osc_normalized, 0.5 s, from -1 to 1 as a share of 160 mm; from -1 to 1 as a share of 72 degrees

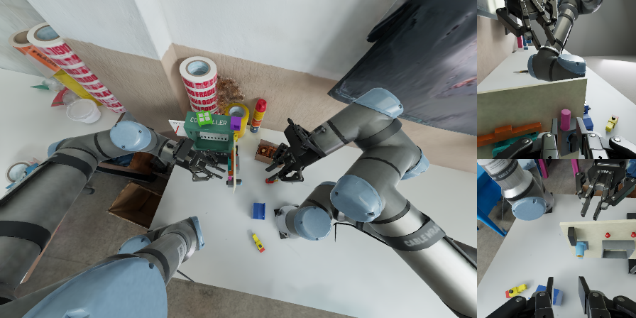R 181 -157 313, -19 59 -78, 97 -1 -24, 33. L 226 11 232, -47 -84 -26, -88 48 2, 25. Camera 69 6 762, 37 -13 -92, -15 -99 7

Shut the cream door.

[0.084, -0.195, 0.020, -0.029, 0.032, -0.111, 0.24, 0.001, 0.003, 0.000, 0.000, 0.000, 0.000, 0.40]
